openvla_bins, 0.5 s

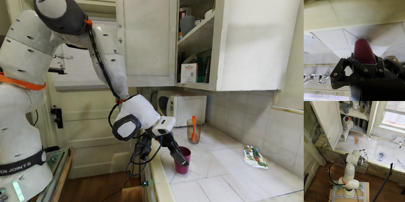R 136 246 477, 64 75 15, -3 -17 99, 71. Camera 384, -1 -98 -18

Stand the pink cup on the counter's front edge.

129 128 128 128 128 128 107
